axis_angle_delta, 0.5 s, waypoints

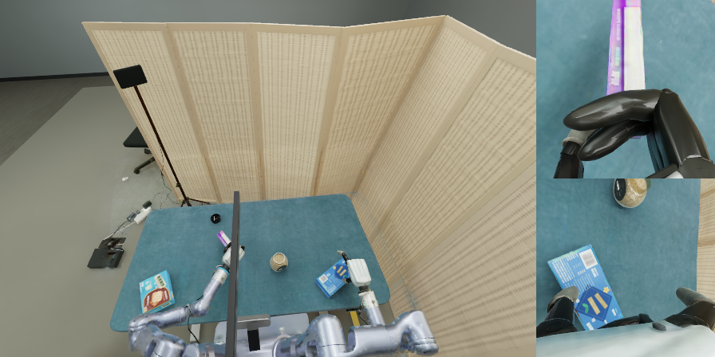R 300 -400 236, 50 36 -79, 83 7 55, 104, tips 1 72 132, -8 165 132, -17 81 89, -32 82 77, -48 77 69. L 447 102 161, 50 6 -86, 59 -75 30, 35, tips 10 93 118, 30 128 141, 39 79 103, 47 80 80, 66 76 77. Camera -76 -56 1246, 69 -4 -73, -7 -100 -2

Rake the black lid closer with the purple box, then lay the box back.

left position: 7.6 3.0 1.3; rotation: -0.76 0.24 0.60 12.8; gripper: 0.0; thumb: 0.0 -0.1 0.1
